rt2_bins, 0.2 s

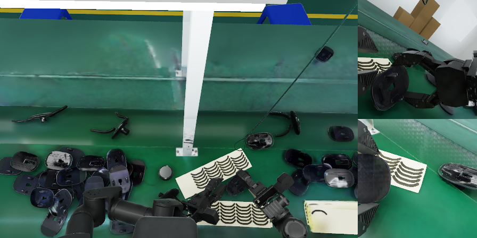R 359 -329 50, 61 27 -74, -50 -59 -63, 85. L 321 -220 104, 70 -64 -32, -62 -32 -71, 32. Camera 57 -32 1223, 45 0 -89, 2 -100 1

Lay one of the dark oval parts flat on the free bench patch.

0 108 93 126 102 156 163 150 140 139 134 130 146 96 180
